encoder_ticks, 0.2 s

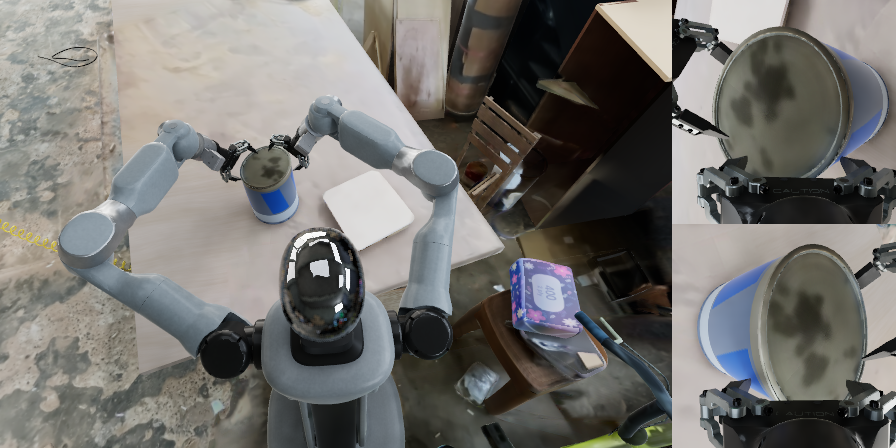R joints -131 -77 104 61 22 20 -54, 638 127 1000, 21 54 -81, 36 73 58, 101. L joints 112 40 -80 -80 -23 -28 49, 620 229 999, 36 -44 -82, -57 59 -57, 101. Camera -190 -9 1937, 52 -3 -86, -7 -100 -1
563,1173,3234,2744,2301,2279,1432,101,3318,2499,1142,1142,1781,1735,2602,101

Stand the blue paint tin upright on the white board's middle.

577,1165,3258,2743,2323,2277,1431,101,3316,2506,1105,1153,1754,1721,2611,101
